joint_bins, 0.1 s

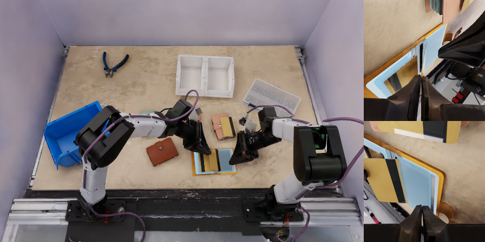R joints 2 92 38 -36 -43 0, 180 -181 20, -4 67 -74, 2 -74 -67, 0. L joints -45 113 63 -3 36 -58, 212 -86 42, -9 -76 -65, 6 -65 76, 1. Camera -162 10 959, 48 0 -88, 0 -100 0

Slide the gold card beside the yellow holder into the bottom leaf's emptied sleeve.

128 128 128 128 128 128 0 128 129 126 135 129 126 0
